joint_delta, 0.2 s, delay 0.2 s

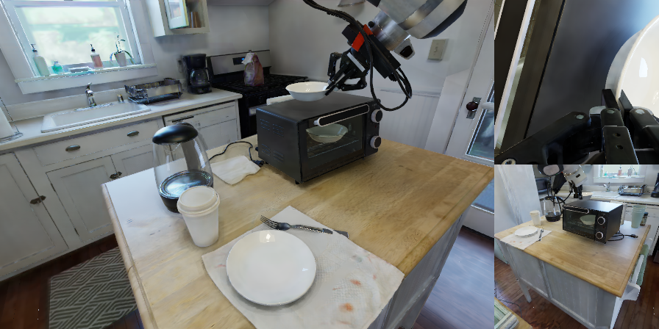R joints -21 15 8 -114 51 161 18, 712 -159 262, 65 15 -74, 72 18 67, 5. Camera 298 463 407, 71 -53 -46, -63 -78 -7

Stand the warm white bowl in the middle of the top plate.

R500487497492479485527495
